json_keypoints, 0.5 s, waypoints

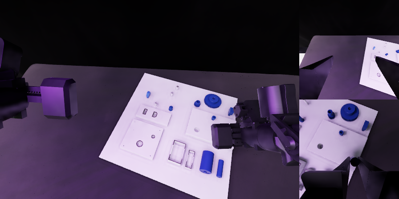R 377 -211 71, 46 5 -89, 10 -99 0, 14. L 354 245 279, 77 -1 -64, -2 -100 0, 86. Camera 153 27 540, 58 4 -82, 6 -100 0
{"right": {"points": [322.2, -216.6, 177.3, 375.5, -193.9, 70.8, 379.1, -228.2, 70.8]}, "left": {"points": [261.6, 246.3, 356.0, 352.8, 191.7, 279.3, 354.9, 297.5, 279.3]}}

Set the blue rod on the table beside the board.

{"right": {"points": [293.0, -259.6, 173.3, 349.8, -245.5, 67.3, 348.8, -277.2, 67.4]}, "left": {"points": [261.6, 246.3, 356.0, 352.8, 191.6, 279.3, 354.9, 297.6, 279.4]}}
